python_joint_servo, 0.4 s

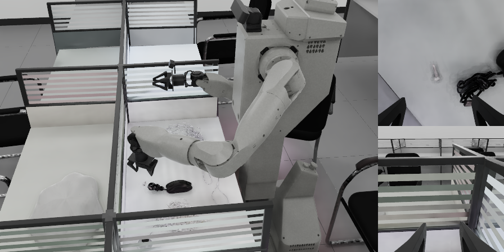R joints 20 -8 -1 136 -9 -27 -9, 497 -247 306, 100 -4 -4, -4 -100 -1, 36. L joints 62 46 -84 -91 -8 13 74, 565 164 82, -7 -12 -99, -87 50 0, 71. Camera 499 1588 1290, -8 -82 -56, -100 9 0
right.servo_j([0.349, -0.141, -0.024, 2.365, -0.165, -0.475, -0.152])
right.gripper.move(0.036)
left.servo_j([1.089, 0.802, -1.466, -1.586, -0.143, 0.233, 1.288])
left.gripper.move(0.071)

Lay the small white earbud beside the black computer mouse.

left.servo_j([1.071, 0.788, -1.474, -1.558, -0.150, 0.224, 1.269])
left.gripper.move(0.072)
